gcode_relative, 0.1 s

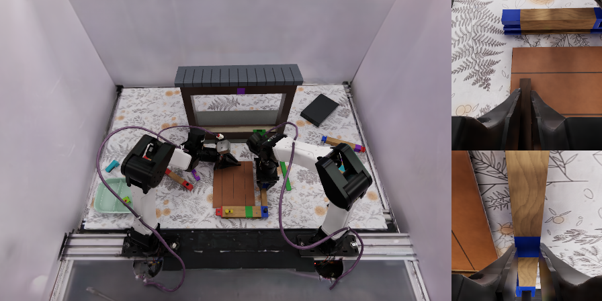R 214 -100 24, 2 5 -100, 0 -100 -5, 20. L 317 6 33, 1 -97 -26, -100 0 -3, 11. Camera -179 23 949, 51 2 -86, 0 -100 -2

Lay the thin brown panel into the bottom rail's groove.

T1 G91 G1 X0.5 Y0.2 Z0.2 A-0.3 B-0.1 C-0.1 S0.0
T2 G91 G1 X-0.2 Y-0.4 Z0.0 A0.0 B0.0 C0.0 S0.0
